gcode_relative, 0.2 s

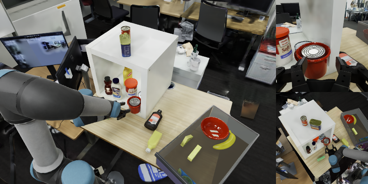R 454 51 136, 83 -49 -27, -50 -86 0, 54. Camera -135 -339 975, 62 32 -71, 46 -89 0

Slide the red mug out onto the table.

G91 G1 X0.1 Y-0.5 Z0.5 A0.0 B0.0 C0.0 S53.8
